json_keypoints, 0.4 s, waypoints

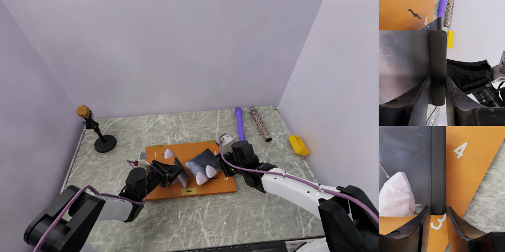R 361 -124 88, 67 38 -64, 54 -84 6, 20. L 338 64 113, 76 -62 -23, 12 -21 97, 20. Camera -52 11 808, 67 0 -75, -3 -100 -3
{"right": {"points": [280.6, -169.3, 164.9, 350.1, -106.8, 87.0, 371.4, -140.3, 89.4]}, "left": {"points": [247.5, 138.3, 140.2, 340.6, 60.4, 132.3, 335.7, 68.5, 93.8]}}

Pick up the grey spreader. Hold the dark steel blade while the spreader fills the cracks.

{"right": {"points": [297.5, -216.2, 171.8, 373.5, -162.3, 95.5, 384.0, -179.3, 96.6]}, "left": {"points": [249.8, 137.6, 151.8, 343.0, 62.0, 141.9, 341.4, 65.2, 122.2]}}
